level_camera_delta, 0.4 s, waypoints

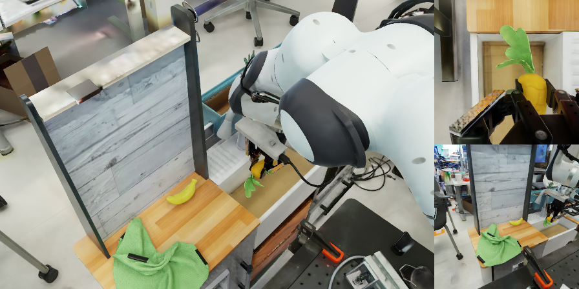R 112 856 637, -24 96 -16, -70 -6 71, 29. Camera 910, 0 76 65, 100 0 0

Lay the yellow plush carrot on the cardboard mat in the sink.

R536568523495499495471
